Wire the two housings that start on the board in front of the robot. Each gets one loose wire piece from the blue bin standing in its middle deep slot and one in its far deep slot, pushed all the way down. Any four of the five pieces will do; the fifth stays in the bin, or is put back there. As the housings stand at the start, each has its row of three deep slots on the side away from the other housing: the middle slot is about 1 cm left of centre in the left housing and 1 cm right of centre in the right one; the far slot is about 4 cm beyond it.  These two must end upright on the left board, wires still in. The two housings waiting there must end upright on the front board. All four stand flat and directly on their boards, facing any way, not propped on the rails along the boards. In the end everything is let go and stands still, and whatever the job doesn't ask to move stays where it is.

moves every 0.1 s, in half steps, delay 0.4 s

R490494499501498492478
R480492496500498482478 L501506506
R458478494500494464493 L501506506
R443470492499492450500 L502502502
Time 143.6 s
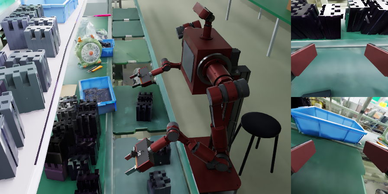C534 R472761680408538490478473594092e610743716 L475759471423563492491501600091e598756475

R428458493502490442500
R452468495502492464500 L502504504
R443458492500492458500
R421470488506484440500
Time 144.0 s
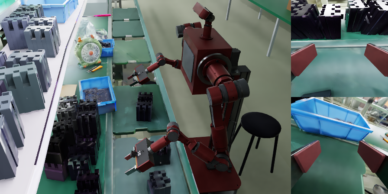C534 R465758680421560487469479593070e587747718 L475759471423563492491501600091e598756475

R399460487510476443500
R393486487517466450500
R387502484521456456500
R399516487522458466500
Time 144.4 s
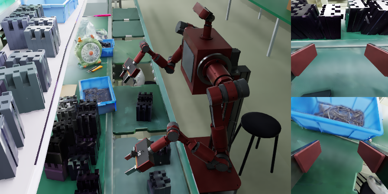C534 R450751679451586484455491589070e540743715 L475759471423563492491501600091e598756475

R409520489521460474500
R437516491514470481500
R462510494509482487500
R483502494503492494500
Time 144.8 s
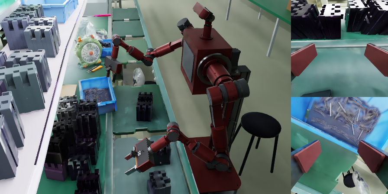C534 R427752676485598489429497571070e502723707 L475759471423563493491501600091e598756475

R498502496
Re501504490
Re503504490
R504504496
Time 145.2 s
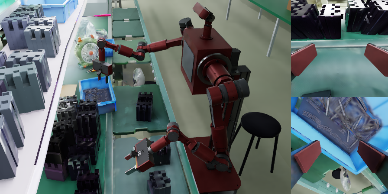C534 R418755675496600496419499558070e490711700 L475759471423563493491501600091e598756475

R504502498
hold
hold
hold
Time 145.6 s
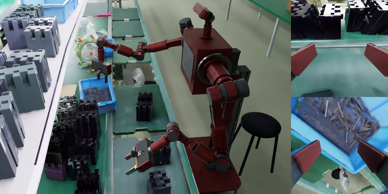C534 R417755675496600495418499558070e490710699 L475759471423563493491501600091e598756475

hold
hold
R496510502500500500467
R494518501500500500467
R490536501500500500490
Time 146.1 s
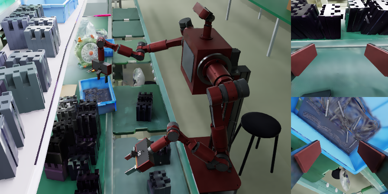C534 R418755675496600495419500558070e490710699 L475759471423563493491501600091e598756475

R484550500
R480564502
R477572504498500502500e506512479
R480566502e504510478
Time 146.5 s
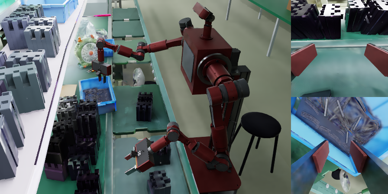C534 R416759675496600495419500558038e490711698 L475759471423563493491501600091e598756475

R484560500
R488540501
R494524501
R496510500
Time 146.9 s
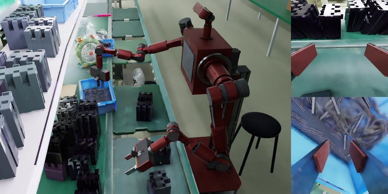C534 R412774676496600494419500558037e490712695 L475759471423563493491501600091e598756475

hold
hold
hold
hold
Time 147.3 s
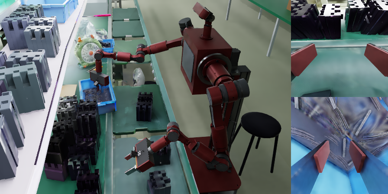C534 R410780676497600494419501558037e490712694 L475759471423563493491501600091e598756475

R494510499500500502474
R488520499500500502474
R484526496500498500492
R482528496
R486518497
